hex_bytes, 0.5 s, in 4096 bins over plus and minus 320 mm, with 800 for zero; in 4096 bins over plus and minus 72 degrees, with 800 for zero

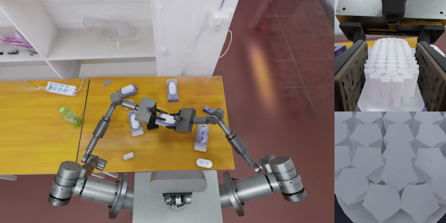R 7 1127 446, -76 61 22, 28 1 96, 75. L -27 1074 457, 95 14 -28, -28 -3 -96, 34. Camera 1248, -1 91 41, 100 1 0

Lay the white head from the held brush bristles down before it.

7129457916E17E78FA18E8067F47198437F454F9EB
